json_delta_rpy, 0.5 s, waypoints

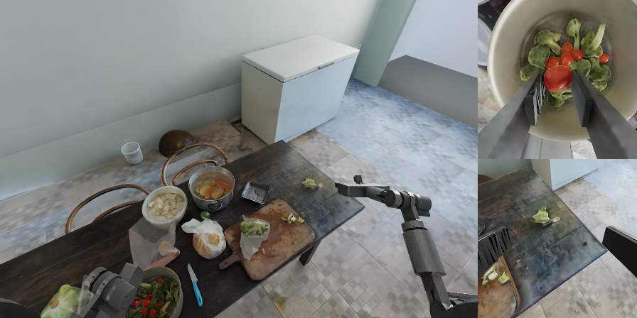R 711 -500 265, 73 1 -68, 1 -100 -1, 96. L 271 373 147, 4 0 -100, 97 -25 4, 25. Base. Camera 61 -1 1091, 71 0 -71, 0 -100 0

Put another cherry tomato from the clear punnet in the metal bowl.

{"left": {"position": {"x": -10.1, "y": -57.7, "z": -63.8}, "rotation": {"roll": 0.3, "pitch": 1.3, "yaw": -12.2}, "grip": 0.25}, "base": {"forward": -0.4, "left": -0.1, "turn_left": 0.0}}
